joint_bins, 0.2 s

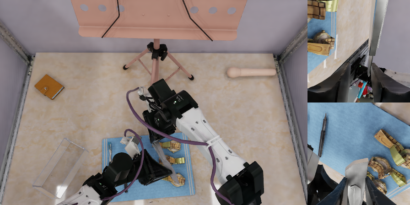R joints 32 130 123 -71 -20 8, 349 -5 129, -3 41 -91, 43 -82 -38, 25. L joints -42 96 36 31 24 -80, 238 -41 110, 33 -84 -43, 21 -39 90, 28. Camera 148 -6 929, 38 0 -92, 0 -100 -1

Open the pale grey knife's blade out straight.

128 128 129 127 128 128 37 135 108 118 115 134 133 78
